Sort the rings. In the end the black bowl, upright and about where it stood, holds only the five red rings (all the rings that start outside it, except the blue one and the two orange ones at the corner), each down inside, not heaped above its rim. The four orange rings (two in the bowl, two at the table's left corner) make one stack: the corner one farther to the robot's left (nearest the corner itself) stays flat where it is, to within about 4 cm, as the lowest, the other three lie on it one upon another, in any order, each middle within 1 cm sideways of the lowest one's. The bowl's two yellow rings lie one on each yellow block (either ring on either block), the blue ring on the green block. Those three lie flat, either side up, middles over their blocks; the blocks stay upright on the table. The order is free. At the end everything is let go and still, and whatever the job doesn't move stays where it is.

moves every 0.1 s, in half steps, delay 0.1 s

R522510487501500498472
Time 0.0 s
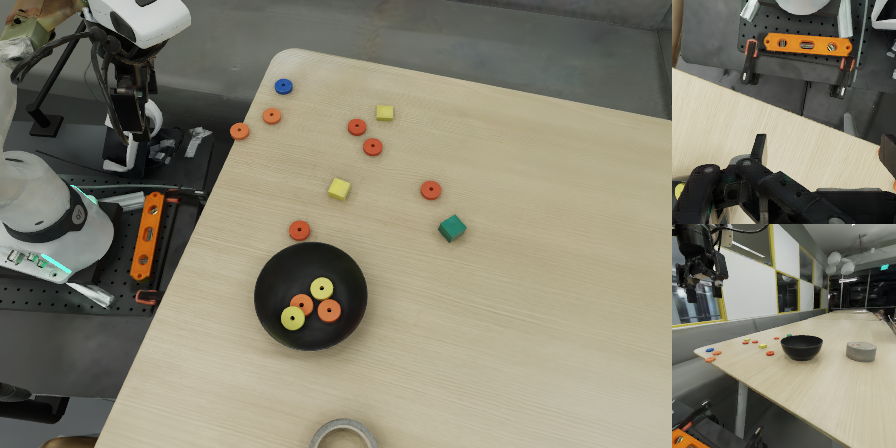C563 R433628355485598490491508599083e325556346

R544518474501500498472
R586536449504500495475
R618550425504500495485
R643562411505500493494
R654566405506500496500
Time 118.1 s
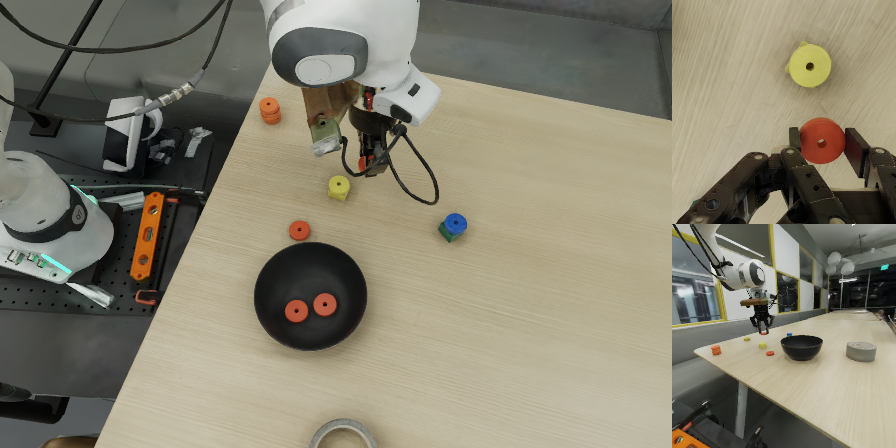C563 R512667360500600497483503599036e406547348

R443456352506508500490
R446456355507508498490
R448456356507506498490
R452460357507506498490
R455466361507506498490
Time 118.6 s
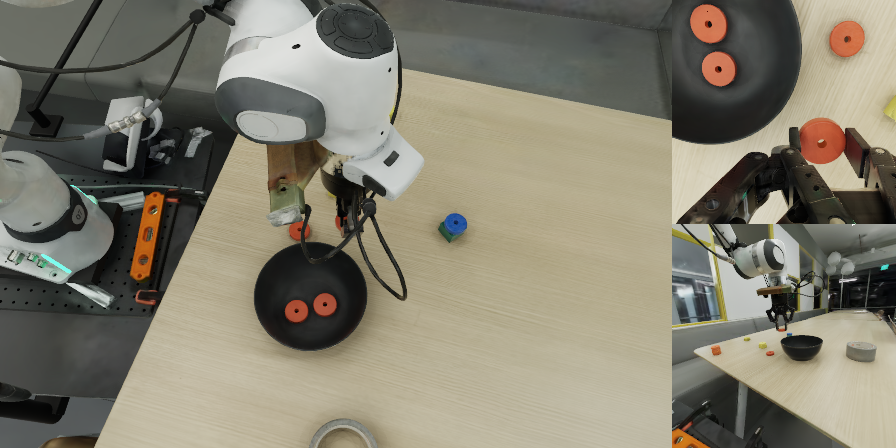C563 R501658325499600498491502600036e394543342

R464492381505504498490
R471518401505502498490
R483560438
R497592463506498496490
R511604483504498495490
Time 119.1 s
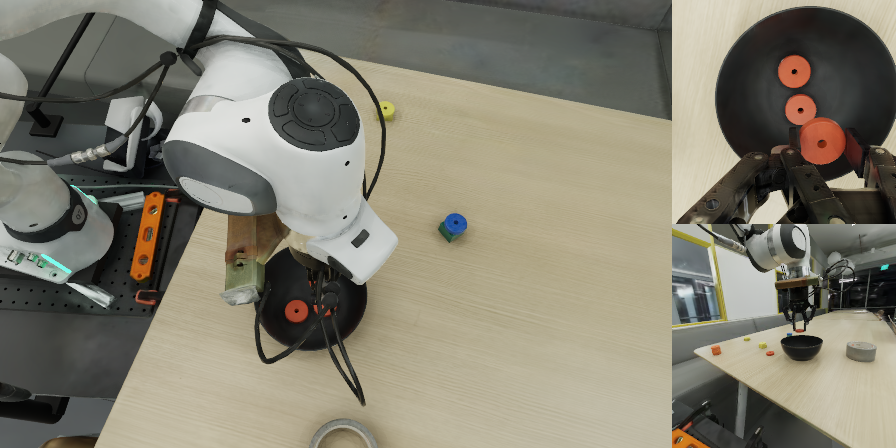C563 R493659306498600499494501600036e391542339

R518606492504498495490
R524586494
R526568495502498494490
R526548493502498494490
R526536495502498494490
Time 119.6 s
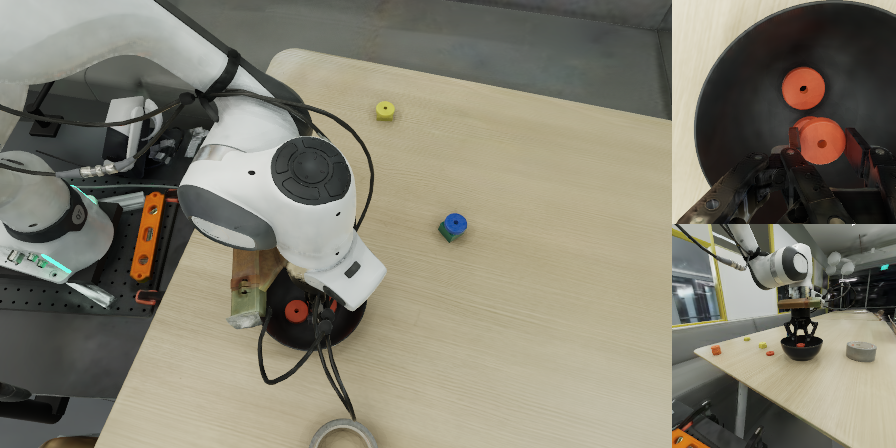C563 R492674305497600499494500600036e398544338

R523524496502498494490
R523516496502498494490
R523512496503498493490
R523510496503498493490
R523510496503498493490
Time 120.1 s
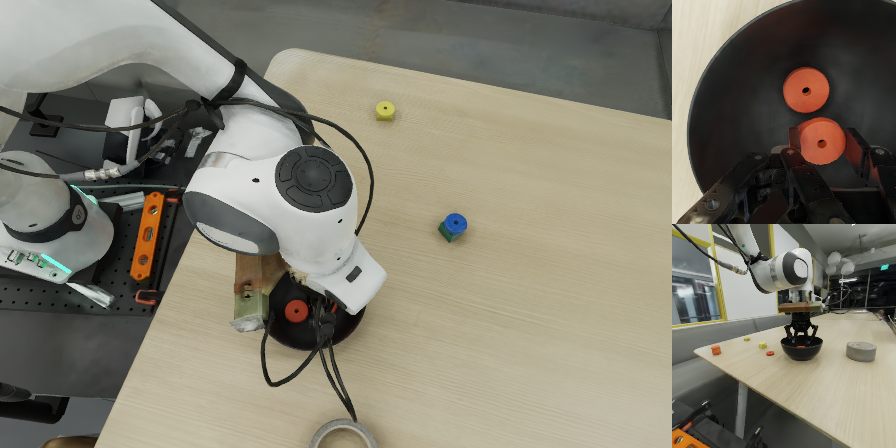C563 R492676305497600499494500600036e400545337

R521512495502498494490
R517512496
R514510497
R511504500
R509500499
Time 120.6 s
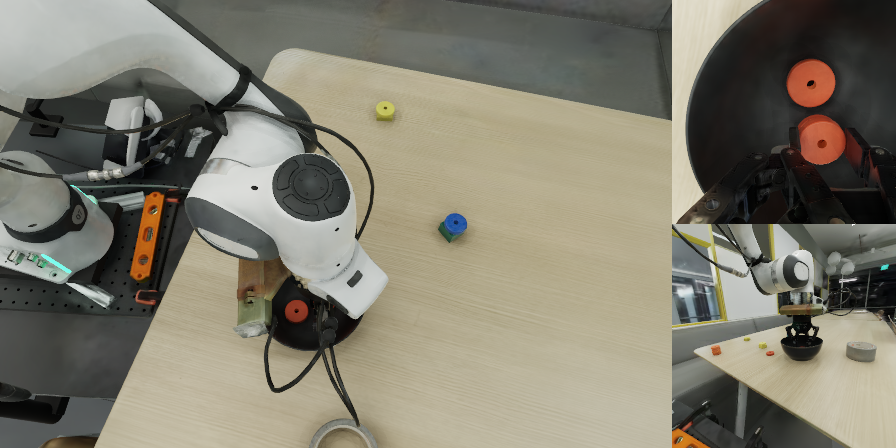C563 R494678305500600500493500600036e402545337

R508496501
R504496500
hold
hold
hold
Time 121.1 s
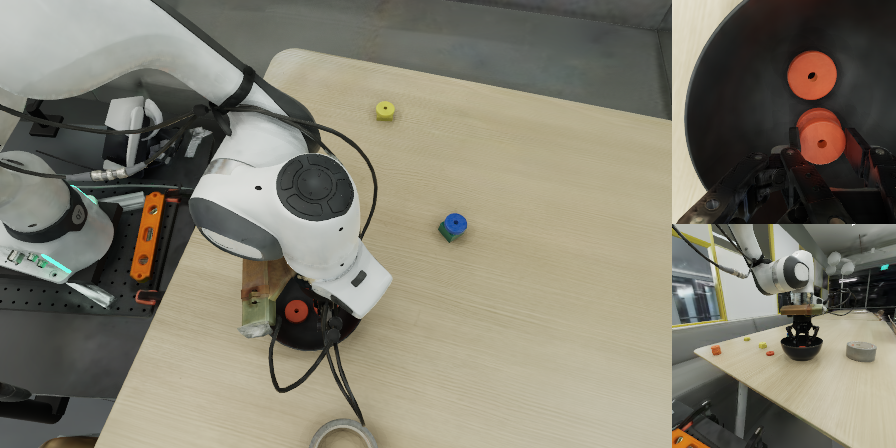C563 R495678305500600500493500600036e402546337

hold
R497500501500500500515
R497500501500500500515
R497500501500500500515
R497500501500500500510
R497470501
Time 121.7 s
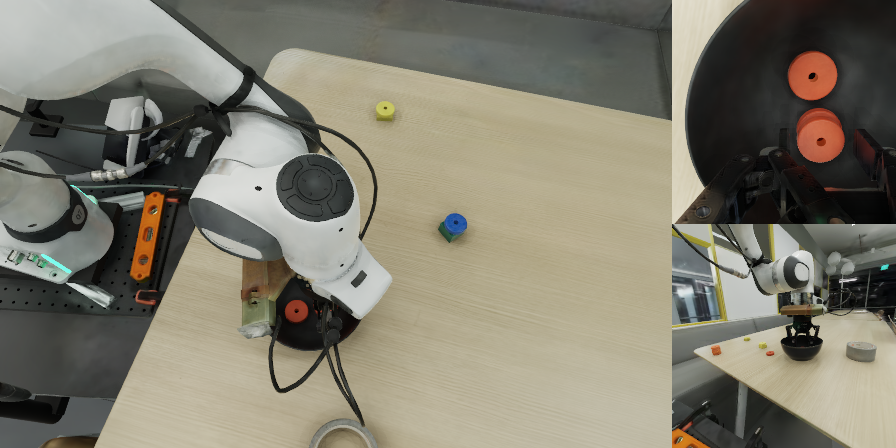C563 R495678305500600500493500600051e402546337

R497440501
R493408512500518500500
R488382521500536500500
R473396549497566501532
R461420573497586501532
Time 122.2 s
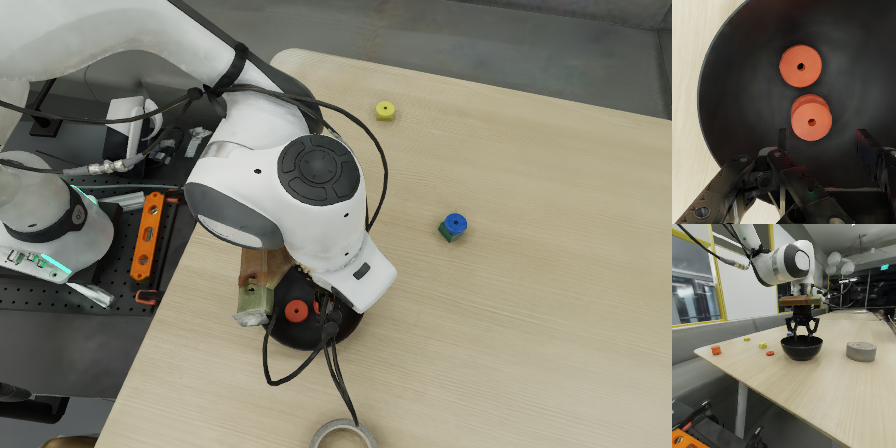C563 R496668306500600502503498600053e397544338

R453452589495600502529
R445478593495606502520
R440492590494608504511
R439496586494610504500
R442502585493610502500
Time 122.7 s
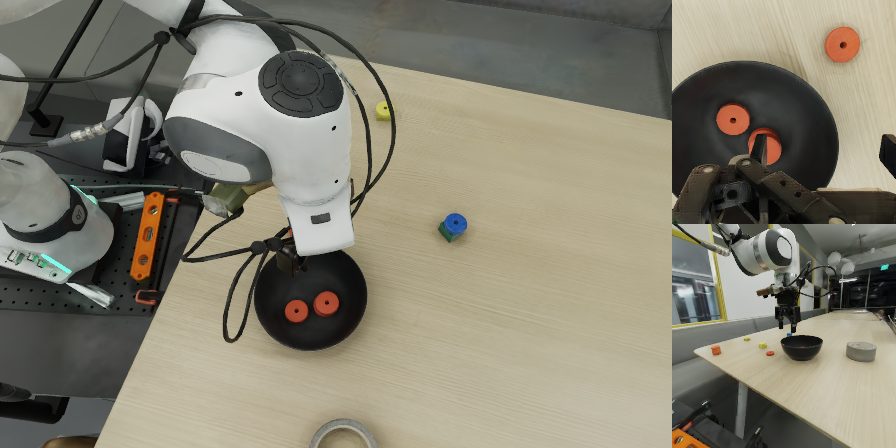C563 R492660323500600503562498579083e387541342

R441508587493608502500
R449540571492590499500
R458572553493574497500
R469592525493548497500
R478600507494528498500
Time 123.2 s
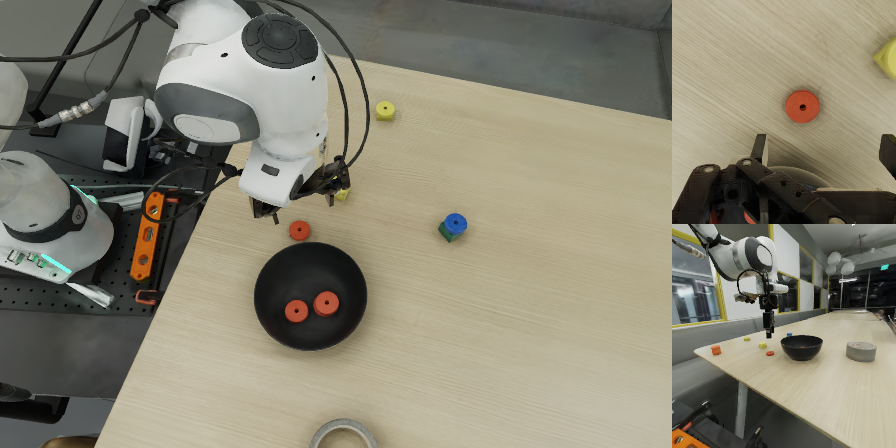C563 R485666338499600503595500532083e383541345

R488588498494514498500
R494572493494506498500
R498552495494504500500
R498538493494502498500
R498522493494502498500
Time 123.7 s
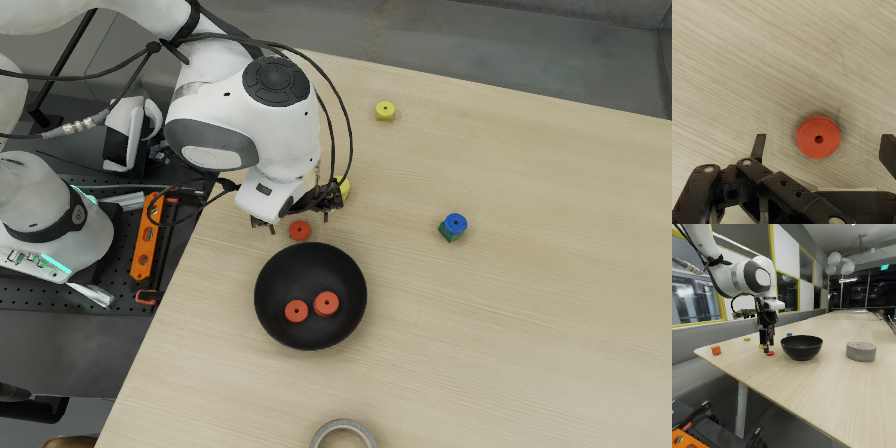C563 R483680339499600503597500525083e390542344

R498512493494502498500
R496506494494502498500
R497504492494502498500
R497504492494502498500
R497504492494502498500
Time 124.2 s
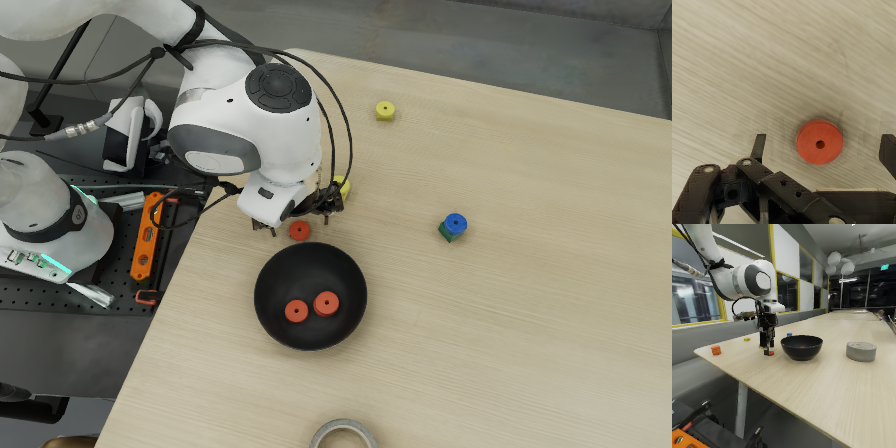C563 R484682339499600502597500525083e392542344

R496504494
R495504496
R496502499
hold
hold
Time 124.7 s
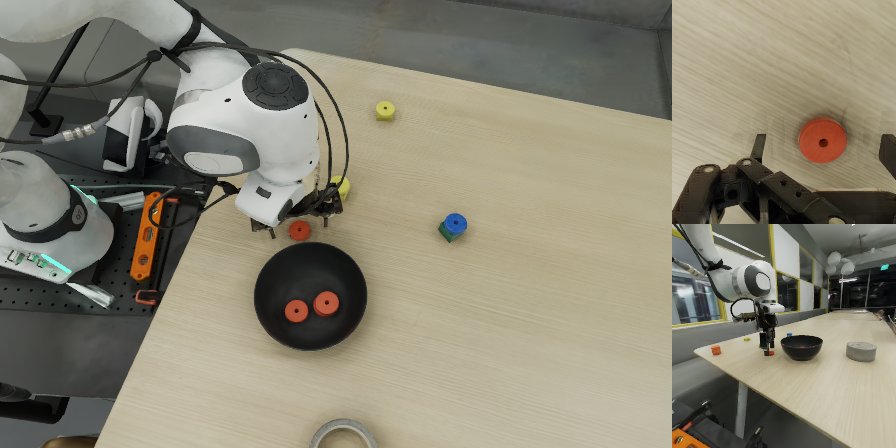C563 R483682338500600500597500524083e392542344

hold
hold
R500498500500500500460
R499498502500500500460
R499498502500500500460
R499498502500500500460
